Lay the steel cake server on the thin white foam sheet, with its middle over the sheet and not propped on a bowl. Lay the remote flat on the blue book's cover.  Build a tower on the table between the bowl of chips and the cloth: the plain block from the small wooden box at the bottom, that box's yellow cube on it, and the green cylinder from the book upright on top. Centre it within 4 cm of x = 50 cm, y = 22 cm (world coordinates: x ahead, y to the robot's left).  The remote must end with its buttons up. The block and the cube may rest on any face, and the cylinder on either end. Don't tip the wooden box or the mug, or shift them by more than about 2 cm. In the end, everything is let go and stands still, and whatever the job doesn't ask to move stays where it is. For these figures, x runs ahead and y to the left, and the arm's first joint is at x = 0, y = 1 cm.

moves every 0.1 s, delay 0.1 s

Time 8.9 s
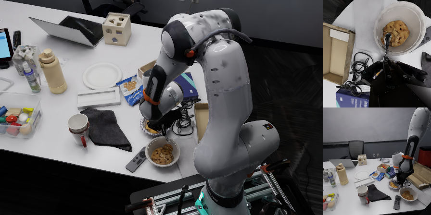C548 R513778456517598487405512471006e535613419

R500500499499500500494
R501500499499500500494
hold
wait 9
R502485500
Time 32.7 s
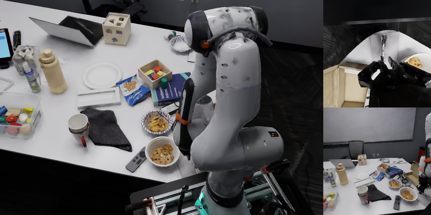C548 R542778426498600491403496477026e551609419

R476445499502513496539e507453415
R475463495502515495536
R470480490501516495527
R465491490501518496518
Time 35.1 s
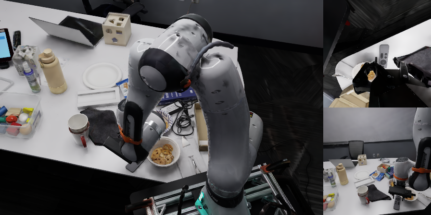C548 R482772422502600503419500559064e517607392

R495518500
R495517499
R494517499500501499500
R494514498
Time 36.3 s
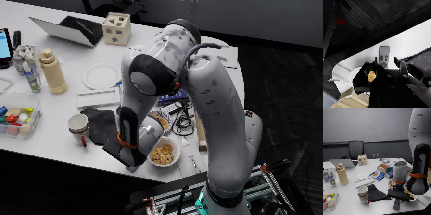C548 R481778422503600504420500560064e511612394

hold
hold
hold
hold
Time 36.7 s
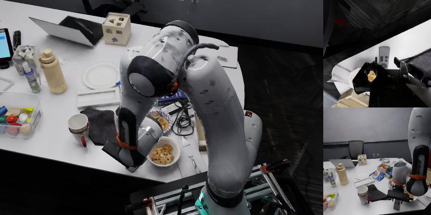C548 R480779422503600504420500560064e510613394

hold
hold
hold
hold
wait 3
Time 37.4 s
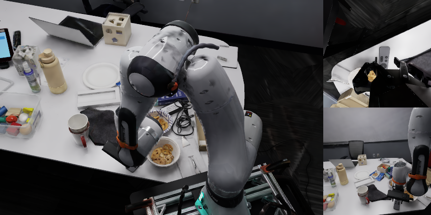C548 R480779422503600504420500560064e510613394

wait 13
R500507501500501501500
R500514501
R499519502499501501500
R499523503
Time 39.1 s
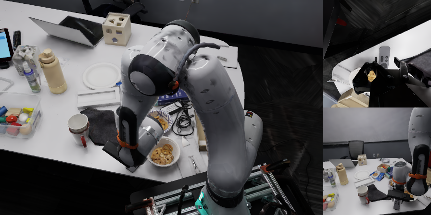C548 R481779422503600503420501560064e511613395

R498524504
R496521505
R494520505
R493519504
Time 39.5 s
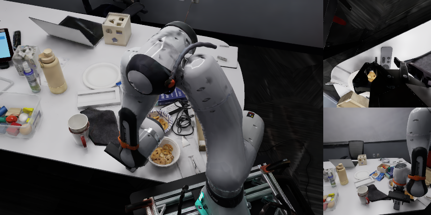C548 R482782422503600502420501561064e509615397

R493519504500500502500
R494520505
R495519505
R496517505
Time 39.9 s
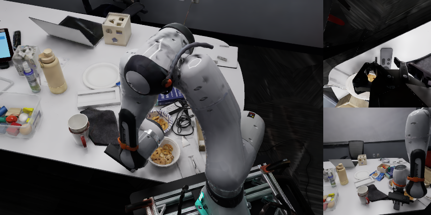C548 R482785422502600501420501561064e508617399

R495514504
R495512503
R495510503
R495510503
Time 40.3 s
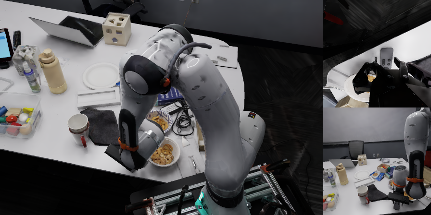C548 R482786422502600501421501561064e507619400

R495510503
R496509503
R498507502
R499504501
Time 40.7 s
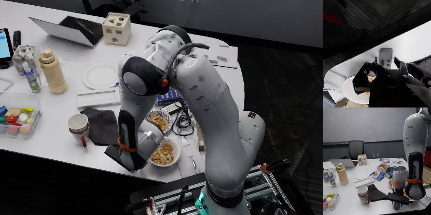C548 R481788423501600502420500561064e506621401

hold
hold
R500498500
R500498500
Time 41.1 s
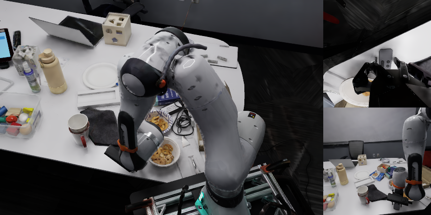C548 R480789423501600502420500560064e505622402

R500498500
R500498500
R500498500
R500498500
R500498500
R500498500
R501498500
R501498500
R501498500
R501498500
R502499499
R502499499
R502500499
R502500499
R502500499500500499460
R502500499500500499460
R501499499500500499460
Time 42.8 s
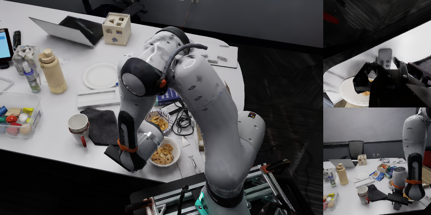C548 R480789423501600502420500560057e505622402

R501499499500500500460
R501500499500500500460
R500500500500500500460
R500500500500500500460
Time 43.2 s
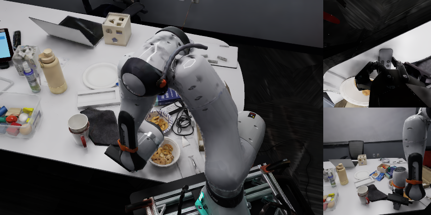C548 R481789423501600502420500560046e506621401

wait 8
R495490506
R490480512
R484473521
R478470527
R478458531
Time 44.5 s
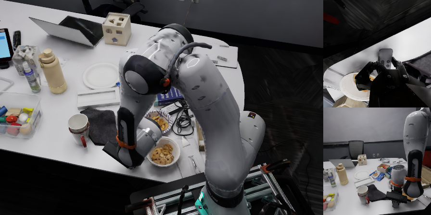C548 R478784426501600502421500561046e508618400

R481449532
R495455536499496500490
R509463538499493500490
R520474540499490500490
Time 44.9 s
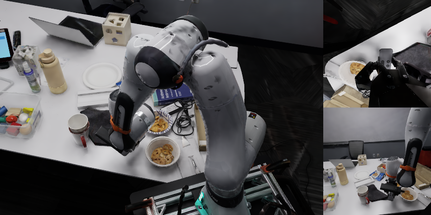C548 R473771435501600502421499561046e516610398

R527486540499489499490
R529493538499488499490
R528496536499488500490
R518499526499491500490
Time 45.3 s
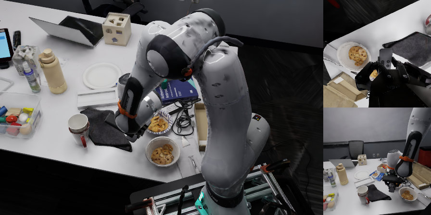C548 R482765448502600503416500554046e524606401

R516498526499490501490
R516498528499489501490
R520497534499488501490
R515497528499491500490
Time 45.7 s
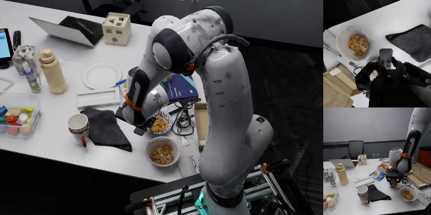C548 R489765456502600503412500547046e528606404

R517497530499491500490
R517497531498490501490
R520497535498488501490
R515499529499490501490
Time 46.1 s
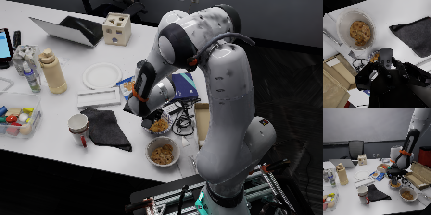C548 R497763465502600503409501540046e532606408

R516499531499490501490
R516500531499490501490
R518500536499489501490
R514502530499491501490
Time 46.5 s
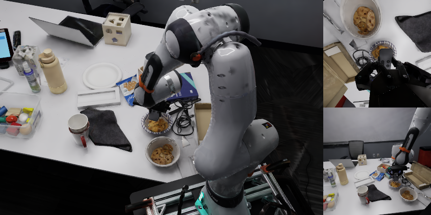C548 R504761474502600503406501533046e537606411

R515503532499490501490
R516505533498489501490
R518505538498488501490
R513507532498491501490
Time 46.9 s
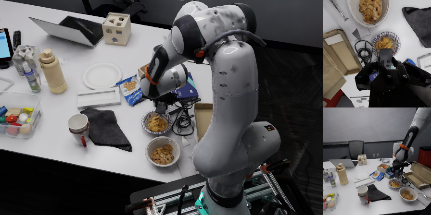C548 R511759482502600503403501526046e541606413

R514507534499491501490
R515507535499490501490
R518506539499488502490
R513507532498490502490
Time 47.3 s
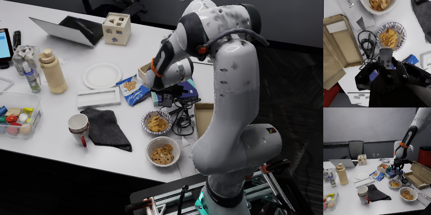C548 R519758491502600503402501518046e545608416

R515507534498490502490e507516521
R515507536499490502490e507517521
R517507541499489502490
R513508534499491502490
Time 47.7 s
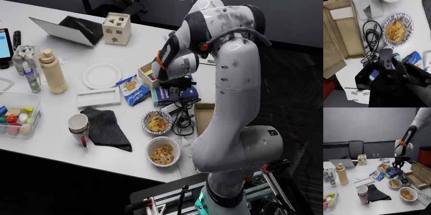C548 R526756500502600503401502510046e548609419

R515509535498491502490
R517509537498491502490
R519508542498490502490
R513509535499492503490
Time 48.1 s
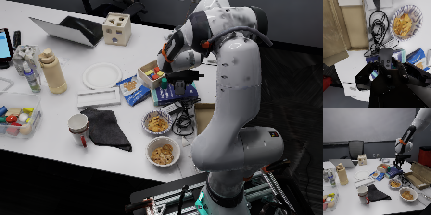C548 R533755509503600503400503502046e551612423

R511517537499492503490
R509526538499491503490
R508531540499491503490
R502541535499493503490
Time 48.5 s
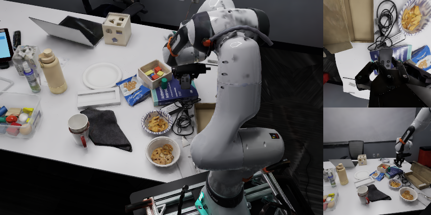C548 R540755518503600503400503496046e554616427

R496545528499495503490
R490546521499496503490
R487542518499496503490
R488534516500497503490
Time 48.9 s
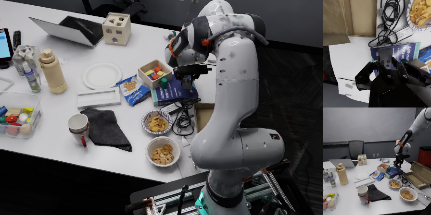C548 R541764523502600502400502493046e554623433

R490530514500497503490
R492527512501497502490
R492525510501497502490
R492525509501498502490
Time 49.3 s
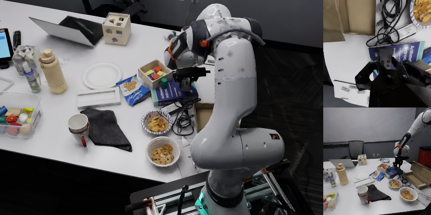C548 R541769525502600501400502492046e554628436

R492524508501498502490
R492524508501498502490
R492524508502498502490
R492521509502498502490
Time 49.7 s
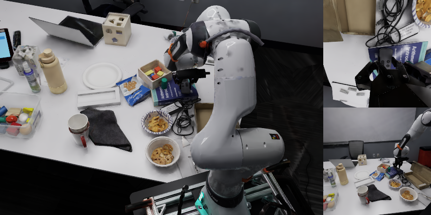C548 R541772525502600500400502492046e554630438

R492519509502498502490
R492516509502498502490
R492515508502498502490
R492515508502498502490
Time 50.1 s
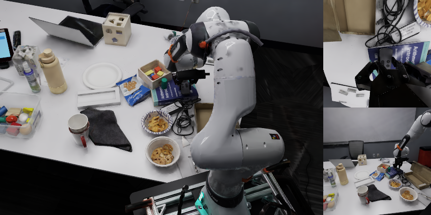C548 R541773525502600500400502492046e554632438

R492515507502498502490
R493514506502498502490
R495510505
R497505503
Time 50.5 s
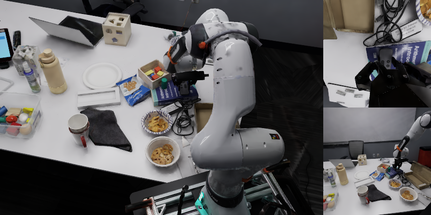C548 R539776526501600501400501491046e554634439

R498500502
R499498501
hold
R500499498
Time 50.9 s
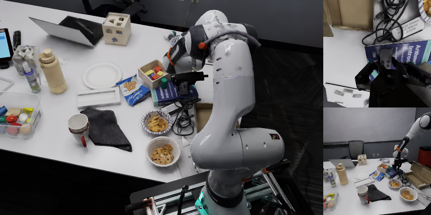C548 R539777528501600502401501490046e554635440

R500499498
R500499498
R500499498
R500499498
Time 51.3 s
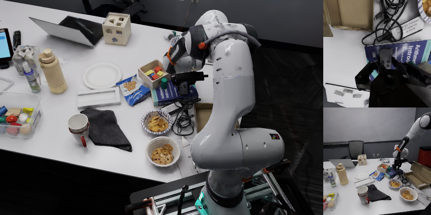C548 R538777528500600502400500490046e554635440

R500499498
R500499498
R500499498
R500499498
R500499498
R501499498
R501499498
R501499498
R501499499
R501498499500500500516
R501498499500500500516
R501498499500500500516
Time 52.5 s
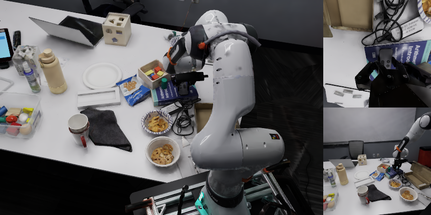C548 R538777527500600502400500490049e554635440

R501498499500500500510
R501499499
R501500500
hold
